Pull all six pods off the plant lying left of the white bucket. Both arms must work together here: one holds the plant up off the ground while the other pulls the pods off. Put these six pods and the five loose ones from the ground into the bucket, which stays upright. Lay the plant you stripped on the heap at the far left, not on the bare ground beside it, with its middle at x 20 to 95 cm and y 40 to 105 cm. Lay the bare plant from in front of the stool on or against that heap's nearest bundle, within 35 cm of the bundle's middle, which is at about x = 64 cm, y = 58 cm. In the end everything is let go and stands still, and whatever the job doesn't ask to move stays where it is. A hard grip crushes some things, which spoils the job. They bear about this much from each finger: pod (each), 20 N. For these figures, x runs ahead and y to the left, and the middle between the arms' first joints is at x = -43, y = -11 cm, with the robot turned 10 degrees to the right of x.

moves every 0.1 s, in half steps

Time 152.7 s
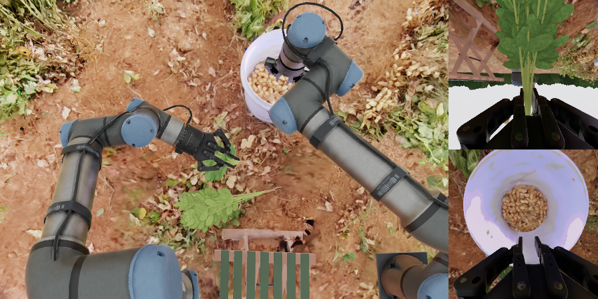C582 R550752338501600499593499463026 L514745275587526458544500590019

R464362433497500509500
R455374417492500518500
R444398392490500524500
R441414382488498521500
R438424373491498520500
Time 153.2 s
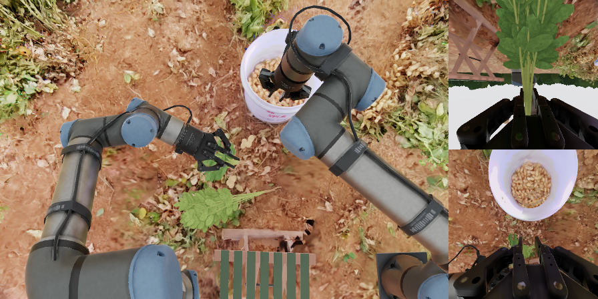C582 R540729319489599493593508463026 L514745275587526458544500590020

R437424375490498518500
R440428380492500518500
R442432385489500519500
R455448410493500514500
R465462431495500509500
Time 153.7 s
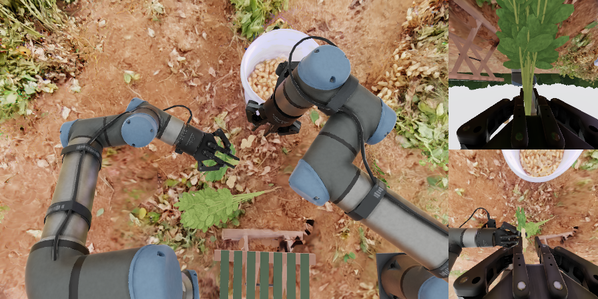C582 R527714292475596485591518463026 L514745275587526458544500590020

R483482464
R493490483
R499496497
R498496499
R498496499
R498496499
R499496497
R501496498
hold
